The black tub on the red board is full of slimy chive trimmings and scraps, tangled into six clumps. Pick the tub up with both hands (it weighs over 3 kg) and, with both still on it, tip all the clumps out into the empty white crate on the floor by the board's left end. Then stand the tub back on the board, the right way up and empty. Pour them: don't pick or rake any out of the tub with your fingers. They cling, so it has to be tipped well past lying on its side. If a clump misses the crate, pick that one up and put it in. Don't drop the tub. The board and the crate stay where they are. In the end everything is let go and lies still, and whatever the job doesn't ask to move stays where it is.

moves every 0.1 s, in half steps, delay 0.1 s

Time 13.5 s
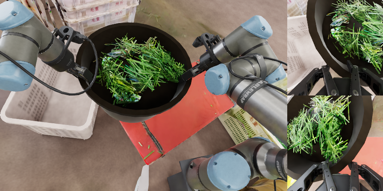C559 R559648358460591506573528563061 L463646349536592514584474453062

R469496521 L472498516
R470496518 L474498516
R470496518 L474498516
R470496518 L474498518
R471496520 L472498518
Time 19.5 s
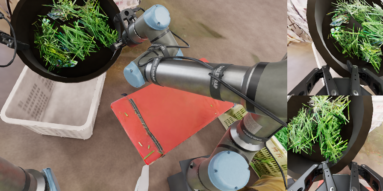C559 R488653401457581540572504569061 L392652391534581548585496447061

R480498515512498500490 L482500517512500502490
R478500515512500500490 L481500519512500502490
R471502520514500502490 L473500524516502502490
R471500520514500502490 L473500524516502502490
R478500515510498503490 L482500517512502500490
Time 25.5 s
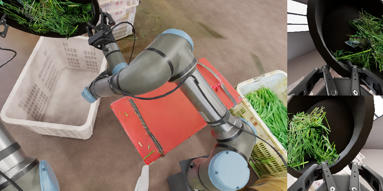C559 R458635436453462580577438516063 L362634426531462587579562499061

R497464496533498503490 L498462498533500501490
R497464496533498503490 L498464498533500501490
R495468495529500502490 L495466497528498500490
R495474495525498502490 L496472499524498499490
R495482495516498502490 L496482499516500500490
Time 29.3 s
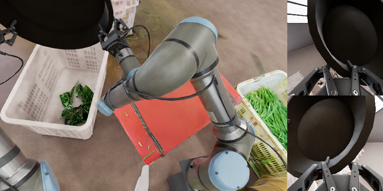C559 R475635422452483586575442530063 L378634412530481593580558486061

R514502484488500500490 L514506488485498496490
R516504484486500500490 L516508486485498496490
R523508476480500499490 L523510480479500495490
R523508478480500501490 L523510480479500497490
R514504484486500502490 L514506488486500498490
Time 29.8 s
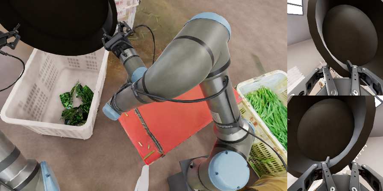C559 R479637418452496588575445538063 L383636408530495595581555478061

R514504486486500500490 L516508486486500498490
R516504484486500500490 L518508483483500496490
R523506476480498501490 L525510478479498497490
R525506478480500501490 L525510478479500497490
R516504486486500502490 L516508486485500496490
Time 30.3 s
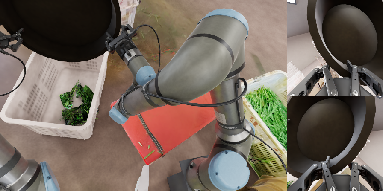C559 R484639414452508587574450545063 L387638404529506595581550471061

R514500484488500502490 L516506486486500498490
R518502483486500500490 L520508483483498496490
R525504478480500499490 L525510478479498497490
R523506478480500499490 L525510478479500497490
R514504486486500502490 L518508485486500498490
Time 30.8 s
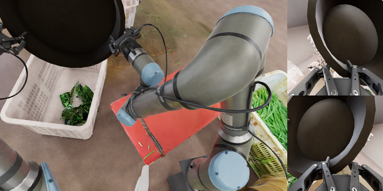C559 R488640410452518586573454550063 L391639401529517594582546466061

R516502484486500502490 L518506483486500498490
R518502483486500500490 L519508481485500496490
R525502476480500501490 L527510476479500497490
R523504478480500501490 L525510476479498497490
R516502484486500502490 L518508483486498498490
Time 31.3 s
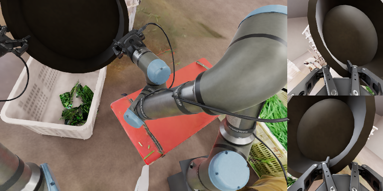C559 R492642406452529583573460556063 L395640397530528591583540461061

R514500484488500502490 L516506484486500498490
R517500481486500500490 L520508483483500496490
R525502476480500501490 L527508476477500497490
R527502478480500499490 L529510476479500497490
R516502486486500502490 L517506481486500498490
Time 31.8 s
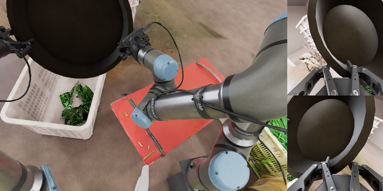C559 R497643401452541578572468561063 L400641392530541586583533456060

R516500486488502500490 L518508483486500498490
R518502483486502500490 L519506481484500498490
R525500478480502499490 L527508476479498497490
R525502478480500501490 L529508474479498497490
R516500486486500502490 L520508483486500498490
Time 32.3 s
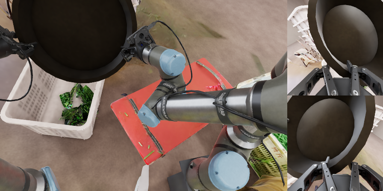C559 R501644397453552572572475565063 L405641388530550581584527452060

R516498484488500502490 L517508481486500498490
R518496483486502500490 L519506481483500496490
R525496478480502501490 L527504476479500497490
R525498478480502501490 L527506476477500497490
R514498488488500502490 L518504483486500498490
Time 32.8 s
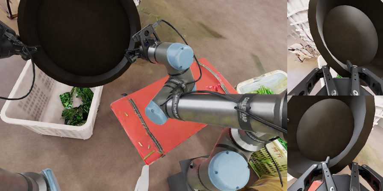C559 R506645392454561564571483568063 L409642384531560574584519449060

R514494488488500502490 L516504484486500498490
R518496485486502500490 L519504481484500498490
R525496478480502499490 L527504476477500497490
R523496478480502499490 L525502476480498499490
R523494480480500501490 L527504476479498497490
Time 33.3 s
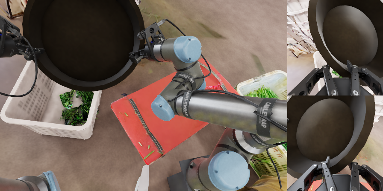C559 R510645388455569556571490570063 L414642380532569565584511447060

R523494478480502501490 L525504474479498497490
R521492479480502501490 L525502476477500497490
R521492479482502501490 L523502476477500497490
R521492481482502501490 L525502476477500497490
R523492480482502501490 L527504474477498497490
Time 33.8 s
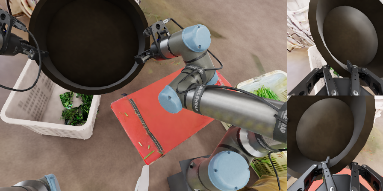C559 R515645383456577545571500570063 L419642375533577555584502446060

R523492480480502501490 L527502474477498497490
R522492483480502501490 L527502476479498497490
R522490483480500501490 L525502476479498497490
R522490483480502501490 L525502476477500497490
R523488478480500501490 L527500474475500498490
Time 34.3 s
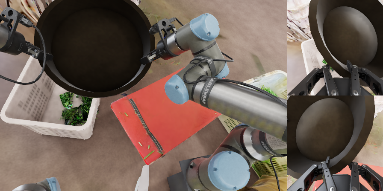C559 R521645379457584532571510569063 L424641371534584543585493447060

R519490481482502501490 L523500476478500499490
R524490482484500498490 L527504476480498499490
R522492485486502500490 L525506478482498499490
R526492484486502500490 L529508478481498497490
R524492482486502502490 L527506478483500496490
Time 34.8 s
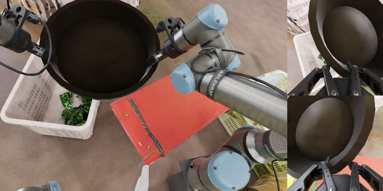C559 R527644373458589519572519567063 L430640366535589529584484449060

R524492484486502500490 L529506476484500498490
R518492487490502501490 L523506478486500498490
R521494489492502501490 L523508480488500500490
R523492489494500501490 L527508480488500498490
R526496486492500499490 L531508477488500500490
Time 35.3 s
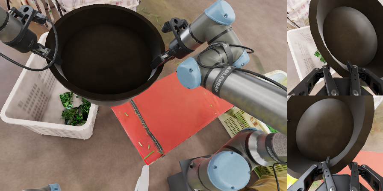C559 R533644370459590511572525565062 L436640362536591521584478450060

R526496486492500501490 L529508478488500500490
R526498484492502501490 L529510478490498499490
R526496484494502501490 L531508477490498499490
R524496484494502501490 L527508478490498499490
R524498486 L529508478490500499490
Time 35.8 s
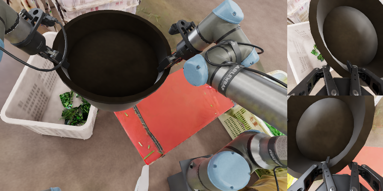C559 R540644366460591506572528564062 L442641359536592516584475452060

R524500486494502501490 L529508480492500499490
R526500486 L531508477494500499490
R526500486 L531510477494500499490
R526498486498502502490 L531510475494500499490
R528502486496502503490 L533510477492500499490
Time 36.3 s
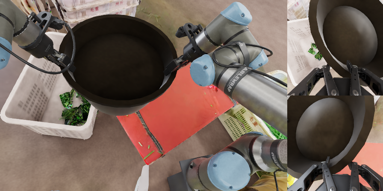C559 R545644363460592503572529563062 L448641356536592513584474453060

R526502486496500501490 L533510475492498499490
R523500489 L527510478492498499490
R523500489 L527512480
R524502486 L529512480
R526504486 L531512479
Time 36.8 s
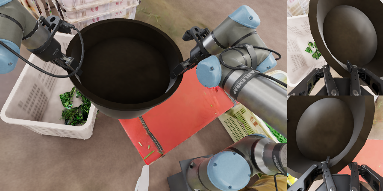C559 R552645360460592502572530563062 L455642352537592511584472454059

R524502486 L531510479
R524502486 L531512479
R526502486 L531512477
R524502486 L531512477
R520502487 L527510480
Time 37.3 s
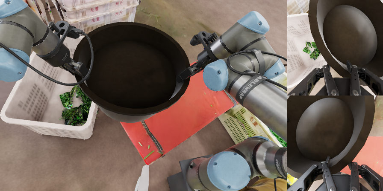C559 R558647357460592502572530563062 L461644350537592511584472454059

R520504487 L527512480
R522504487 L527512480
R524504486 L531514479
R524502486 L531512479
R524504486 L529514480
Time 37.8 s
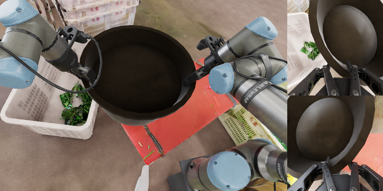C559 R565648354461592502572530563062 L468645346537592511584472454059

R524504486 L529512480
R524504486 L529514480
R520502487 L527512480
R520504487 L525514480
R520506487 L525514480
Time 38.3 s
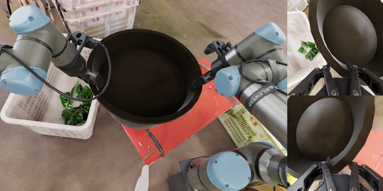C559 R571650351461592502572530563062 L474647343537592511584472454059

R522506487 L529516480
R524506486 L529516480
R524506486 L529516480
R522508487 L529518480
R522508487 L529518480
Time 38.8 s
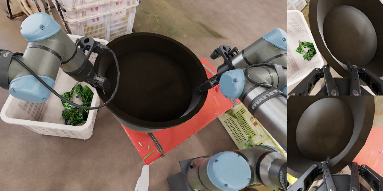C559 R578652348460592502572530563062 L481649340537592511584472454059

R522506487 L527518480
R522508487 L527518480
R520510487 L528520482
R521512489 L528522482
R523510489 L527522480
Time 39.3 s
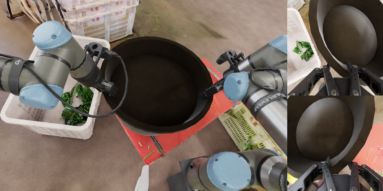C559 R584654345460592502572530562062 L487651338537592511584472454059

R522510487 L527522480
R520512487 L527522480
R519510489 L526520482
R517510489 L524518482
R511506492 L516516486
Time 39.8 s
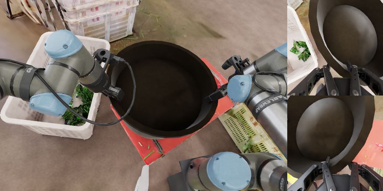C559 R590657342460592502572530563062 L492654335537592511584472454059

R507508493 L514516486
R507506495 L514516488
R509508493 L516518488
R509508495 L514518488
R505508495 L512516488
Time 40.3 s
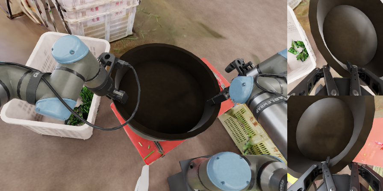C559 R593659341461592502572530562062 L496656333537592511584472454059

R505506495 L510516488
R504504497 L510514488
R503506495 L510514488
R501506496 L508514489
R502504498 L509512491
